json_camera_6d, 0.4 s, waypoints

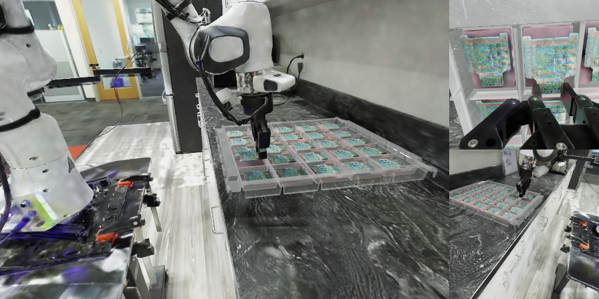R 100 8 593, 14 90 42, -6 -42 91, 29. Camera 324, -3 -89 -45
{"arm": {"position": [0.100, 0.008, 0.593], "rotation": [-0.988, 0.153, 0.006, -0.059, -0.417, 0.907], "gripper": 0.029}}

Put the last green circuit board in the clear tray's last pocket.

{"arm": {"position": [0.099, 0.025, 0.600], "rotation": [-0.990, 0.140, 0.024, -0.036, -0.406, 0.913], "gripper": 0.000}}
